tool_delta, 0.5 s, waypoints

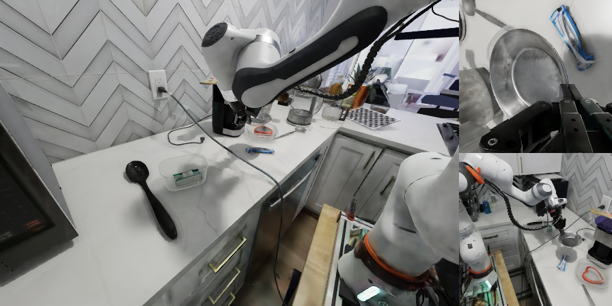R 88 241 630, 36 77 53, -46 64 -62, 4. Camera 408, 3 53 85, 100 -6 0

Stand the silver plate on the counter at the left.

R554649394500500497496
